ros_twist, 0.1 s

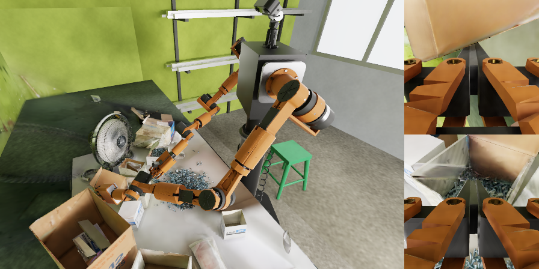R 581 159 97, 73 38 -57, 47 -88 0, 0. L 786 236 125, 71 -49 -51, -43 27 -86, 0. Base. Camera 335 871 868, -5 -82 -56, -100 6 0

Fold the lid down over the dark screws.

right_twist: {linear: {x: 0.000, y: 0.000, z: 0.000}, angular: {x: 0.00, y: 0.00, z: 0.00}}
right_gripper: {position: 0.000}
left_twist: {linear: {x: -0.068, y: -0.013, z: 0.129}, angular: {x: 0.00, y: 0.00, z: 0.00}}
left_gripper: {position: 0.000}
cmd_vel: {linear: {x: 0.000, y: 0.000}, angular: {z: 0.00}}
